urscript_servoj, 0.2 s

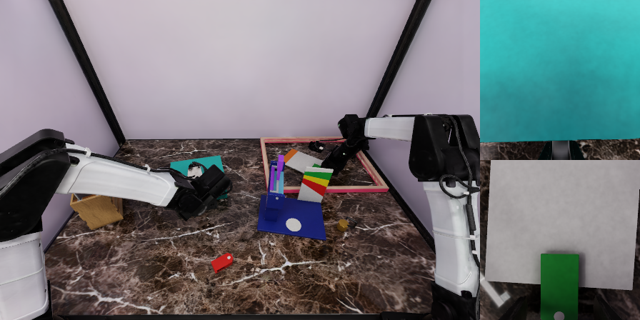R joints 6 136 107 -46 -17 -49, 511 -329 17, 22 30 -93, 80 -60 0, 55. L joints -52 113 67 -19 -40 -54, 347 137 51, 69 15 -71, 21 -98 0, 12. Camera -89 1 581, 76 1 -65, 0 -100 -1
servoj([0.1125, 2.3822, 1.8728, -0.8101, -0.2937, -0.8491]) # right
rq_move(100) # right
servoj([-0.9010, 1.9773, 1.1678, -0.3288, -0.6944, -0.9391]) # left
rq_move(222) # left

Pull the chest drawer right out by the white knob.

servoj([0.1137, 2.3530, 1.9252, -0.8929, -0.2949, -0.8569]) # right
rq_move(99) # right
servoj([-0.9684, 1.9472, 1.1450, -0.3826, -0.7274, -1.0094]) # left
rq_move(255) # left
